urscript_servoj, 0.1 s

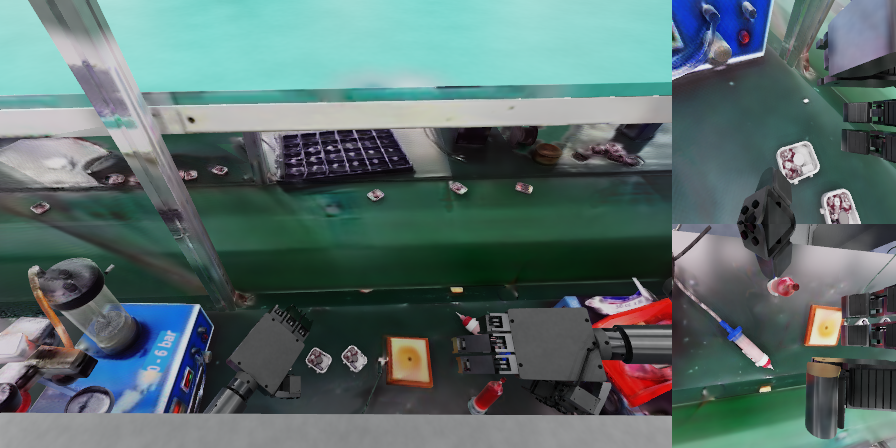R joints 2 70 71 94 -104 -92 -25, 238 -279 183, 8 -6 -100, -56 -83 1, 67, tips -59 -54 144, -77 -130 143, -54 -150 141, -6 -90 64. L joints -54 -93 -57 111 137 -2 92, 307 128 65, 8 22 -97, 99 -9 6, 71, tips -58 72 136, -71 150 129, -49 175 130, -11 105 32. Torso joints 88. Base. Camera 59 2 755, 66 1 -75, 0 -100 0
servoj([0.0326, 1.2144, 1.2423, 1.6358, -1.8227, -1.6084, -0.4340]) # right
rq_move(118) # right
set_thumb([-0.059, -0.054, 0.144]) # right
set_index([-0.077, -0.130, 0.143]) # right
set_middle([-0.054, -0.150, 0.141]) # right
set_ring([-0.006, -0.090, 0.064]) # right
servoj([-0.9343, -1.6233, -1.0027, 1.9338, 2.3922, -0.0371, 1.6123]) # left
rq_move(115) # left
set_thumb([-0.058, 0.072, 0.136]) # left
set_index([-0.071, 0.150, 0.129]) # left
set_middle([-0.049, 0.175, 0.130]) # left
set_ring([-0.011, 0.105, 0.032]) # left
set_torso([0.088])
set_base([0.000, 0.000, 0.0000])

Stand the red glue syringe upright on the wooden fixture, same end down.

servoj([0.0231, 1.2321, 1.2084, 1.5633, -1.8978, -1.6539, -0.4865]) # right
rq_move(111) # right
set_index([-0.077, -0.129, 0.143]) # right
set_middle([-0.053, -0.149, 0.141]) # right
rq_move(109) # left
set_index([-0.071, 0.149, 0.129]) # left
set_base([0.000, 0.000, 0.0001])
